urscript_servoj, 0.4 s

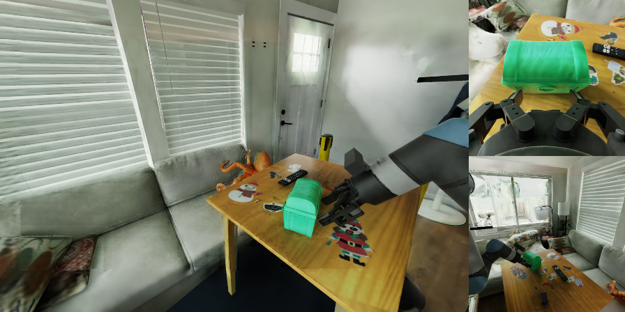R joints -191 -66 152 -212 -73 -21, 455 116 44, 62 17 -77, 26 -97 0, 85. Camera 342 529 356, 69 -63 -36, -69 -72 -5
servoj([-3.3409, -1.1582, 2.6494, -3.7033, -1.2804, -0.3584])
rq_move(0)

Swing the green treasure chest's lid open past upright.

servoj([-3.3137, -1.3286, 2.5867, -3.4817, -1.2973, -0.3376])
